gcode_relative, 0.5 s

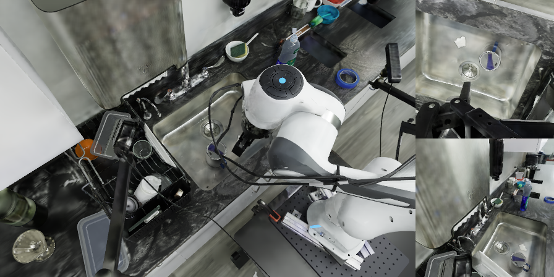R 338 157 510, 16 -13 -98, -22 96 -16, 84. Camera 139 476 1204, 35 -29 -89, -64 -77 0

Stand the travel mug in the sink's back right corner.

G91 G1 X23.6 Y-7.3 Z-71.9 A2.3 B0.4 C-4.6 S73.4
